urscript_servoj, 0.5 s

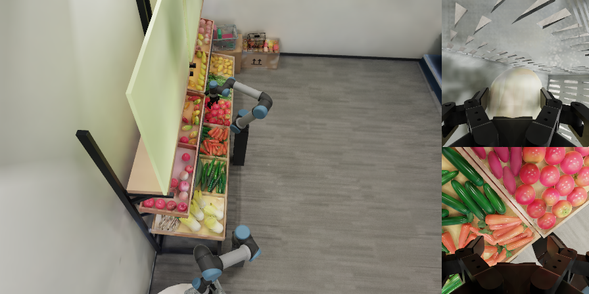R joints -206 -121 118 -87 -91 15, 303 -603 615, 0 -1 -100, -66 -75 1, 85. L joints -148 -33 123 -160 -56 161, 180 1036 90, -53 33 -78, -53 59 61, 65. Camera 146 1296 2679, 2 -56 -83, -100 -5 1
servoj([-3.5965, -2.1170, 2.0629, -1.5230, -1.5801, 0.2651]) # right
rq_move(0) # right
servoj([-2.5750, -0.5753, 2.1434, -2.7985, -0.9738, 2.8053]) # left
rq_move(59) # left

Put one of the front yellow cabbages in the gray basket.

servoj([-2.5767, -0.5386, 2.1322, -2.8136, -0.9573, 2.7913]) # left
rq_move(177) # left
